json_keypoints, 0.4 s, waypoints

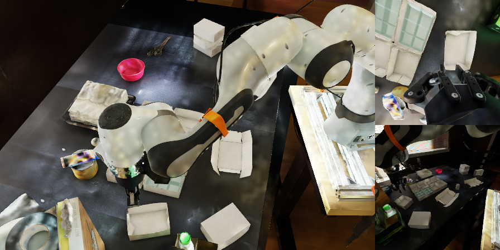R 723 293 110, -1 0 -100, -13 99 0, 34. Camera 580 717 916, -1 -65 -76, -100 1 0
{"arm": {"points": [723.5, 293.2, 229.5, 726.4, 266.4, 109.5, 719.2, 319.9, 109.5]}}

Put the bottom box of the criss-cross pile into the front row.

{"arm": {"points": [698.9, 289.1, 203.3, 701.8, 262.3, 83.3, 694.2, 315.7, 83.3]}}
